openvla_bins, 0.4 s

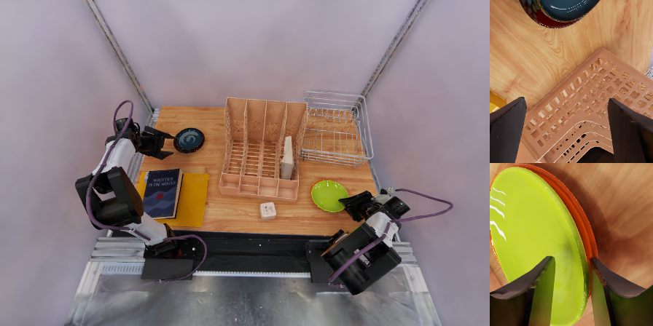R 410 165 839, -1 -25 97, 53 82 22, 28. L -314 -76 862, 27 -14 95, 28 -94 -21, 60. Camera 855, -1 -51 -86

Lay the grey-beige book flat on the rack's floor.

109 83 83 140 152 90 139 128 128 128 128 128 128 182
